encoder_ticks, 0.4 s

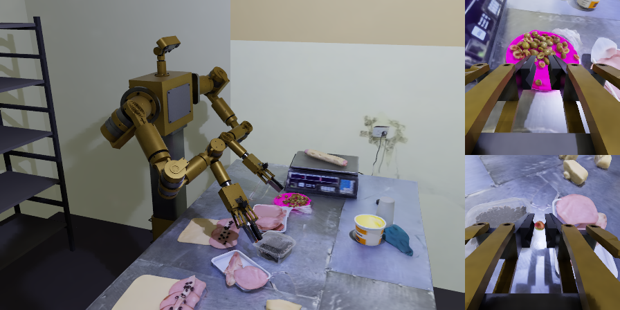R joints -48 53 38 -111 3 111 86, 560 -450 93, 65 -41 -64, -54 -84 -1, 16. L joints 44 88 1 -85 7 90 -104, 524 82 61, 80 -10 -59, -5 -99 11, 18. Camera 932 -1743 914, -32 88 -34, 94 34 0
1500,2647,2477,786,2085,3307,3029,16,2546,3053,2062,1086,2124,3077,868,18

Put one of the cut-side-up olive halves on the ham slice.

1489,2592,2506,868,2108,3284,3086,13,2546,3053,2066,1115,2124,3052,861,19
